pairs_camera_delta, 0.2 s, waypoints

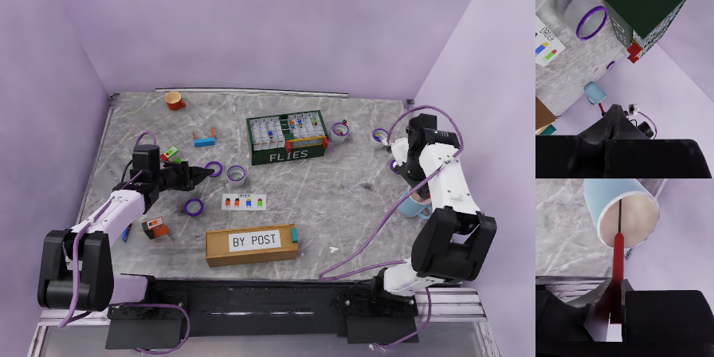R 425 40 913, 32 38 87, 83 -55 -7, 12. L -168 -21 941, 57 -23 79, -5 -97 -25, 0. Camera 965, 2 -51 -86

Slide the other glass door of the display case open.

R: position x=+0 y=-4 z=+14 rotation rx=-1.7 ry=-3.1 rz=+1.1 grip=-12 | L: position x=+0 y=+0 z=+0 rotation rx=+0.2 ry=+0.2 rz=+0.3
